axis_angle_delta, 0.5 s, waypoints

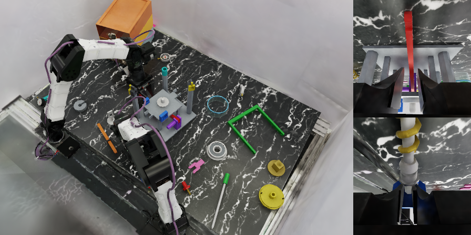R 104 -82 37, -6 -19 -98, 95 -30 0, 16. L 367 120 62, -2 -22 -98, 99 -14 1, 24. Camera -167 -423 1105, 42 31 -85, 60 -80 1

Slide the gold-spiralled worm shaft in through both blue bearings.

right position: 0.1 0.2 2.6; rotation: 0.96 -0.24 -0.15 0.7; gripper: 0.0
left position: 0.0 0.0 0.1; rotation: 0.82 -0.34 0.47 0.3; gripper: 2.4
